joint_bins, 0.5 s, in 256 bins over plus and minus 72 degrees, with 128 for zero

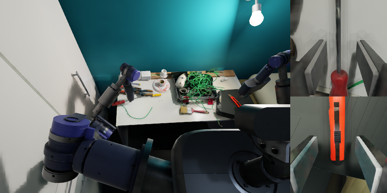R joints 130 -58 -91 -97 39 134 4, 450 -409 127, 0 0 -100, 35 -94 0, 39. L joints 52 79 -66 -85 -27 114 28, 506 326 27, 0 0 -100, -94 -34 0, 31. Camera -99 214 943, 56 0 -83, 0 -100 0

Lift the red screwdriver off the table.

128 128 128 128 128 128 128 105 129 128 128 130 128 126 128 0
